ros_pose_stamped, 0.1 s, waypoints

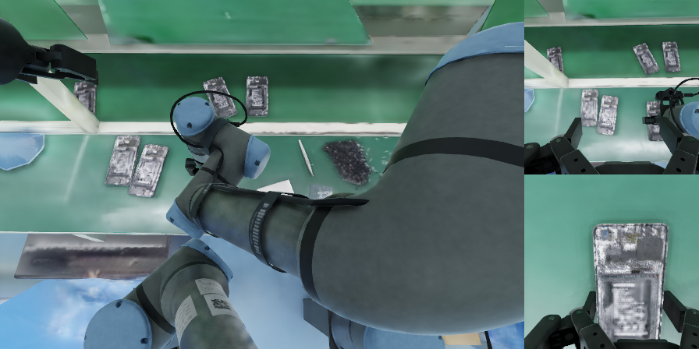R 378 131 9, 0 0 -100, 0 -100 0, 75. L 375 303 418, 47 2 -88, 1 -100 -2, 88. Camera 76 -4 749, 39 1 -92, 1 -100 -1
right_pose: {position: {x: 0.3784, y: 0.1313, z: 0.0091}, orientation: {x: 1.000, y: 0.000, z: -0.001, w: 0.001}}
right_gripper: {position: 0.0748}
left_pose: {position: {x: 0.3749, y: 0.3034, z: 0.4176}, orientation: {x: -0.970, y: -0.002, z: -0.244, w: 0.009}}
left_gripper: {position: 0.0876}

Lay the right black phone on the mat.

right_pose: {position: {x: 0.3782, y: 0.1314, z: 0.0133}, orientation: {x: 1.000, y: 0.000, z: 0.000, w: 0.000}}
right_gripper: {position: 0.0876}
